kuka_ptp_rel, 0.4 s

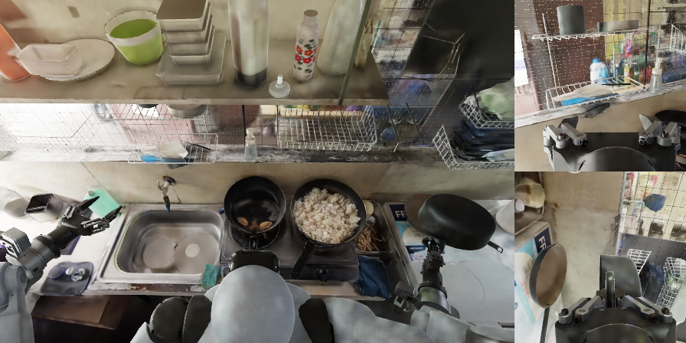R joints -40 -64 -60 139 21 -3 54, 259 -590 375, 88 -46 -14, 20 8 98, 11. L joints 158 -52 -154 -113 -93 34 49, 299 453 556, 90 -35 -28, -37 -93 -2, 90. Camera -98 -18 1174, 64 3 -76, 2 -100 -2

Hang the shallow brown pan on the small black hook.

R: PTP_REL {A1 4.55, A2 -9.33, A3 -3.28, A4 -1.65, A5 -16.40, A6 11.67, A7 7.35}
R: GRIP(0.0)
